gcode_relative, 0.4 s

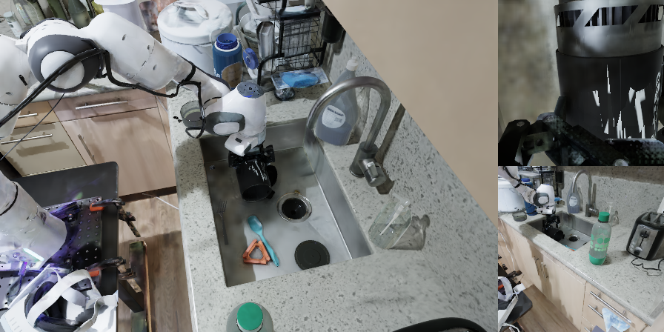R 656 99 -75, 1 0 -100, 99 -12 1, 88. Camera 472 -564 822, 16 60 -79, 97 -25 0

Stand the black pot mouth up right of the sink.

G91 G1 X1.6 Y-0.9 Z32.3 A1.0 B-0.1 C0.3 S87.9
